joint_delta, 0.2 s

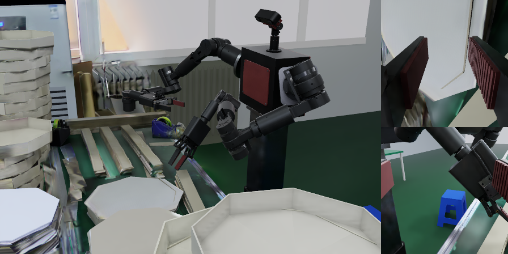R joints -77 55 89 -82 140 97 -90, 337 -152 317, -47 89 0, 89 47 -1, 84. L joints 21 98 -14 -91 -26 120 -34, 431 90 143, 66 22 -72, -68 -23 -70, 38. Camera 938 1678 920, -32 -88 -34, -94 34 0

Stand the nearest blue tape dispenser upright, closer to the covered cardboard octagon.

R500500500500500500500501 L483498481448475553487502
